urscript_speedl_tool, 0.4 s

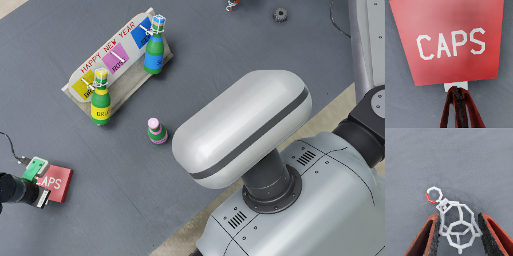R 135 1003 679, -33 94 -12, -33 1 94, 34. L -418 997 58, 0 100 0, 94 0 -35, 0. Camera 1064, 0 97 24, 100 0 0

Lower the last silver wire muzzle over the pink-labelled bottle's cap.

speedl(in_tool([-0.002, -0.001, 0.003, 0.00, 0.00, 0.00]), a=5) # right
rq_move(255) # right
speedl(in_tool([0.000, 0.000, 0.000, 0.00, 0.00, 0.00]), a=5) # left
rq_move(255) # left
